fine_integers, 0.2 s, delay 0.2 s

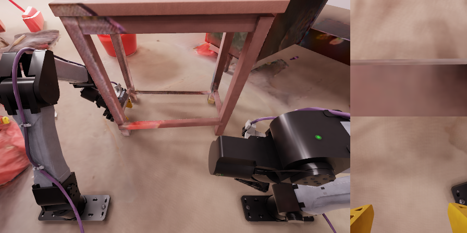R 73 -154 153, 34 3 -94, -36 -92 -17, 69. L 373 216 35, -5 -78 -62, -100 4 4, 70. Camera -87 0 563, 63 0 -77, 0 -100 0
7266,-15375,15287,-29344,5982,-5090,6943,37305,21574,3529,16539,-16859,7548,7018

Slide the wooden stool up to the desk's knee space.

7272,-15319,15363,-29317,5984,-5082,6986,36998,18376,4655,15757,-16704,8366,7006
